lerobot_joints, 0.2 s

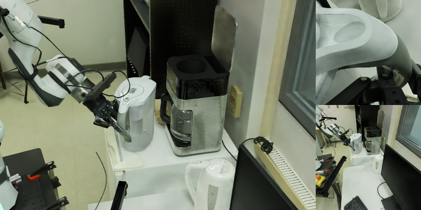R joints 26 -4 -8 -152 -87 140 -29, 473 47 169, 55 -49 -67, -77 -61 -18, 23. Camera 130 -1089 1005, 34 78 -53, 92 -40 0
{"j1.pos": 26.3, "j2.pos": -4.2, "j3.pos": -8.1, "j4.pos": -152.4, "j5.pos": -86.8, "j6.pos": 139.5, "j7.pos": -29.2, "grip.pos": 26}

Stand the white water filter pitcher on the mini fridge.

{"j1.pos": 26.2, "j2.pos": -2.9, "j3.pos": -8.0, "j4.pos": -151.6, "j5.pos": -87.3, "j6.pos": 140.2, "j7.pos": -28.0, "grip.pos": 1}
